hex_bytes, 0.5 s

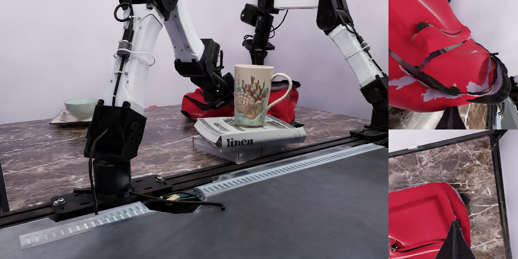R 235 99 1366, -12 94 31, 94 1 34, 0. L 123 184 1048, 58 50 64, 76 -61 -21, 0. Camera 269, 0 25 97, 100 1 0

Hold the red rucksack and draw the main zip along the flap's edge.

823809ADB8B18A4664FFF800800800800800800FFF
